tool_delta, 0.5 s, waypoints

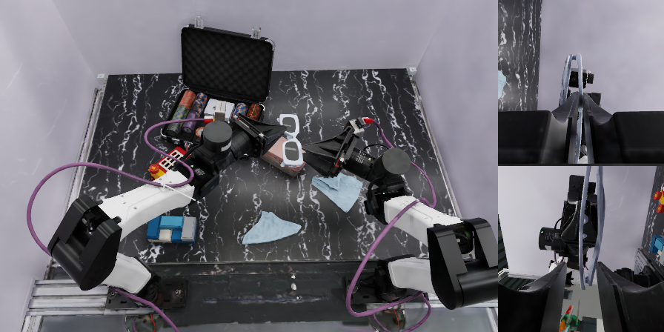R 122 695 445, -87 -13 48, -13 99 3, 35. L 60 689 502, 68 14 72, 12 -99 8, 4. Camera 965, -1 86 50, 100 2 0

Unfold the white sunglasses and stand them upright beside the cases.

R504499504499501499499 L500500500500500500496
